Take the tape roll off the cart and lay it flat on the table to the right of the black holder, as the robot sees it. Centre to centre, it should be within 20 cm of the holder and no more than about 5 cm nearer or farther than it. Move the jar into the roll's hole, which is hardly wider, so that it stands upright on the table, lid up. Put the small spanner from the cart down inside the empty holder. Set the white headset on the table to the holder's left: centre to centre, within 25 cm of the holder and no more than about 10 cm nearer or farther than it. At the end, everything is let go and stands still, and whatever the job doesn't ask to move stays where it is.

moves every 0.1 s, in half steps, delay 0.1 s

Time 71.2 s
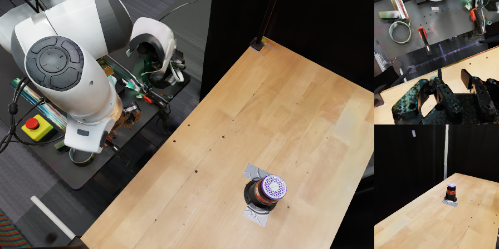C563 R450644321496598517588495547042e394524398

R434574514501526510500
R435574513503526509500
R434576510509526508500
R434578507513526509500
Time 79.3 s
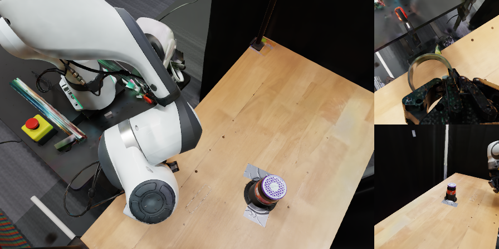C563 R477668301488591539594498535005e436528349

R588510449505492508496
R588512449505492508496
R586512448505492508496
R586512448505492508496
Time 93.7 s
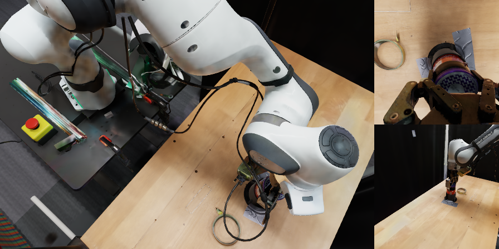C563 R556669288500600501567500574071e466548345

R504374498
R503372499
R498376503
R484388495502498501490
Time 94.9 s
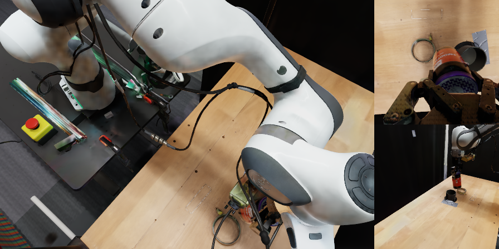C563 R541653269492600504568503573071e461546340

R455500466517498511490
R466502475518498509490
R476498482516498508490
R483490489516498505490
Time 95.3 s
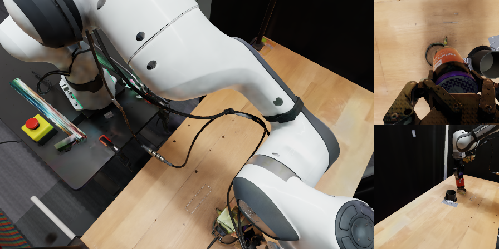C563 R533659262486599509568503574071e462551335

R487484494514498504490
R491478499512498503490
R492474502511500502490
R492472505512500500490
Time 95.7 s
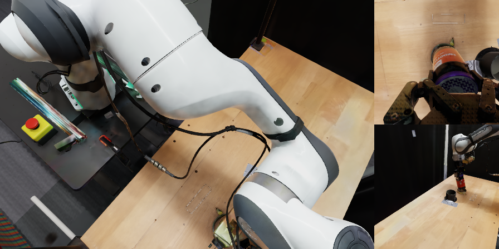C563 R532663259483598511567503574071e464556332

R491472506512500500490
R491472506512500500490
R491472506512500500490
R493466510510500499490
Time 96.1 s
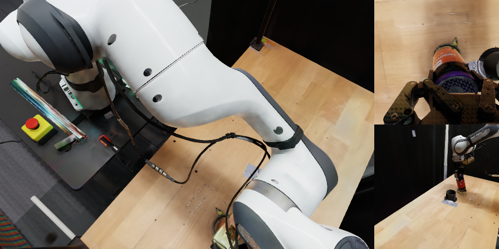C563 R530665258482598513567503574071e464558331

R497462512510500499490
R499458516510500499490
R499458516508500498490
R499458516508500498490
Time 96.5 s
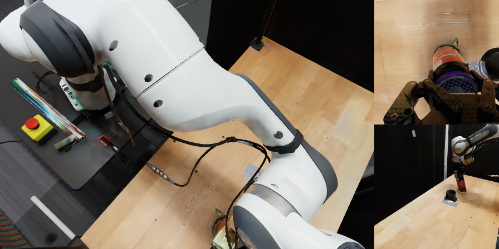C563 R530666257481597513567503574071e464559330

R498458518508500498490
R497460515507498500490
R494468513
R493478510
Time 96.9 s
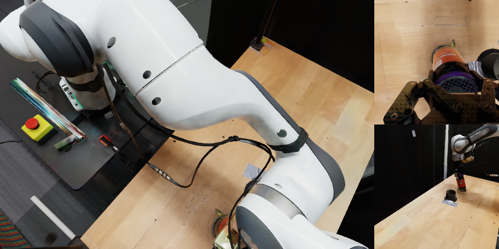C563 R531661259482597516567501574071e464558330

R496490507
R495500504
R495506504
R495506504
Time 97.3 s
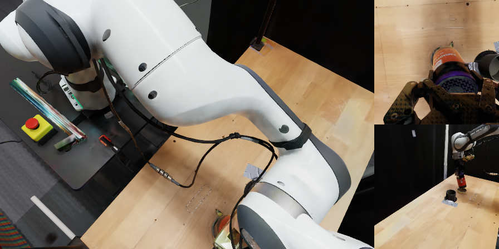C563 R530660259482597516567500574071e464557330

R498506503
hold
hold
hold
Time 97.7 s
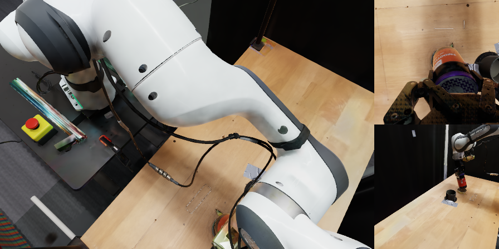C563 R530660260481597517567500574071e463557331

hold
R499506502493500493490
R494514506487500487490
R488520511483500482490
R481520519481500481490
R480516523488500485490
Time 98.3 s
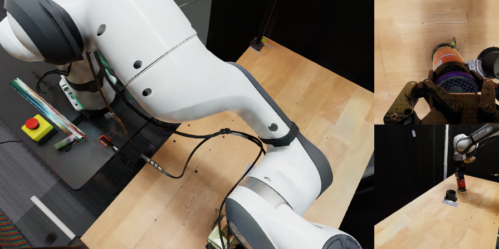C563 R530664258489599509567501574071e461553333

R483512522494500491490
R492510516
R502510508
R512508500
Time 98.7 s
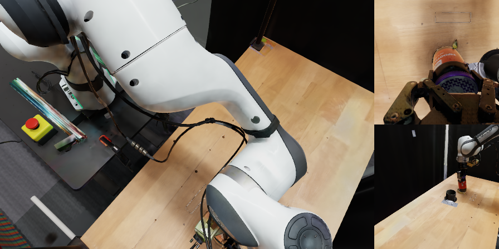C563 R527666260492599507567501574071e459548335

R518506495
R521504490
R525506487
R521508490492498490490
R519510493485498483490
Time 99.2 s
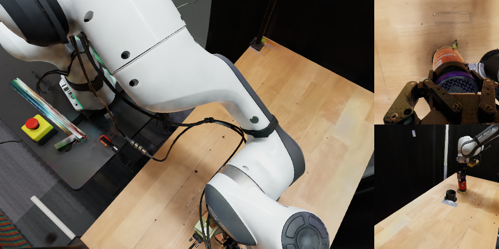C563 R528666260493600506567500574071e458548335

R510512499483498479490
R499508513483500479490
R492500519483500479490
R490494522483500479490
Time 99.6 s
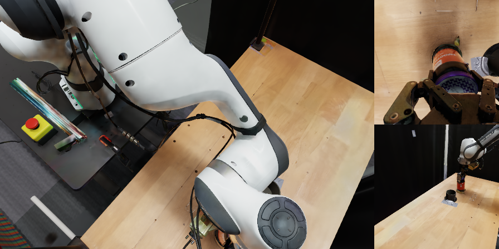C563 R528670259503600496568501574071e457545337

R492496519486498484490
R496500517490498489490
R501500513495498492490
R507504507496498495490
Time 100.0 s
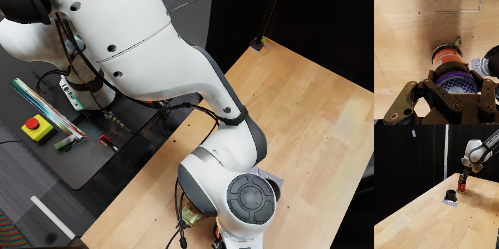C563 R526671261509599490568501574071e454542339

R511506502
R513504499
R513504499
R513504499
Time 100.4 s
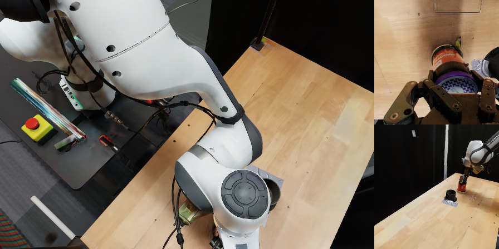C563 R526671261510599490568501574071e454541339

R513504499
R513504499
R512504500
R510504499
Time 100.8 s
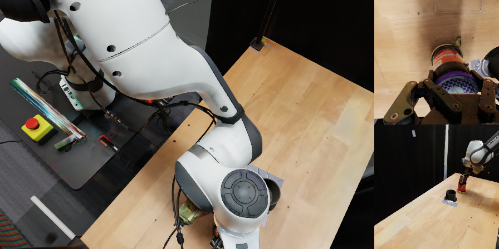C563 R526671261510599489567501574071e454541339

R508504498
R507504497
R505504496
R505504496
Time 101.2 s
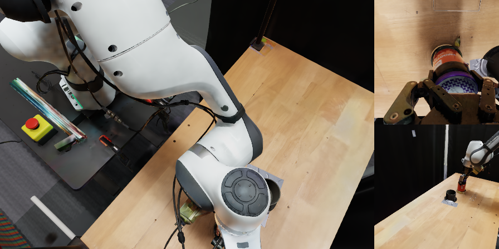C563 R527671262511599489567501574071e454541339

R503504495
R503504495
R503504495
R502504497
R501504498
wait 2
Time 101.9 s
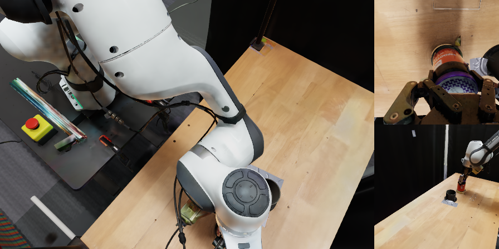C563 R528671261511599489567501574071e454542339

hold
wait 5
R497502501502500501517
R497502501502500501517
R497502501502500501517
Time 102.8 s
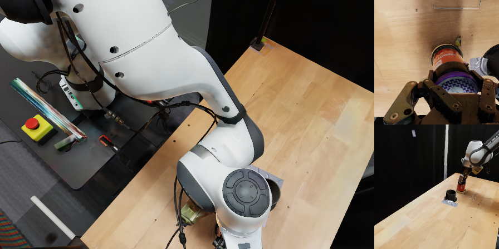C563 R528671261511599489567501574078e455542339

R497500501502500501510
R498496499
R498492499
R497492501
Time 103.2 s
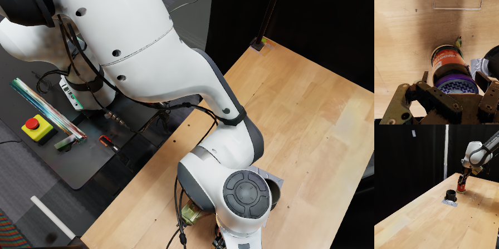C563 R528672261511599489567501574088e455542339

R497494501
R496496502
R496496502
R496496502
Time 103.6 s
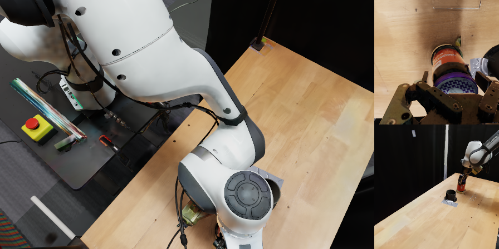C563 R528672261510599490567501574088e454541340

R496452502
R497408501
R496368502
R496346507
R492376538
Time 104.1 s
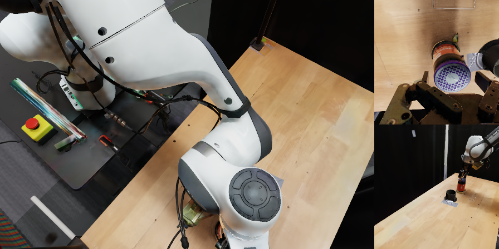C563 R529658260511599491567500574088e451538343

R491416566495500504500
R489456583494500506500
R485486597493502510500
R481498602492502509500
